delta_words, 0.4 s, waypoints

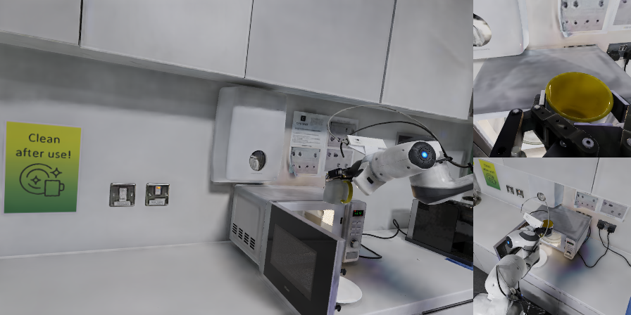R 363 133 1048, -29 35 89, 95 1 30, 81. Camera 480, 1 9 100, 99 -11 0

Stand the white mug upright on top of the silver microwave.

R left 14 up 31 away 59 tipaway 1 tipright 1 close 41
